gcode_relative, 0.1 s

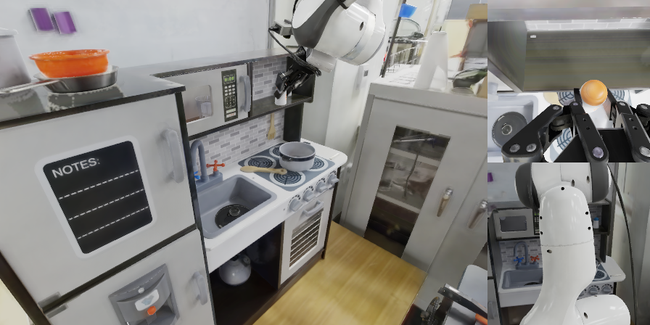R 731 -147 264, 64 -4 -77, -5 -100 0, 32. Camera 238 455 458, 65 -58 -49, -68 -74 -3

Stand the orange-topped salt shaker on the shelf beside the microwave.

G91 G1 X4.7 Y-0.2 Z-1.1 A0.0 B0.0 C0.0 S0.0
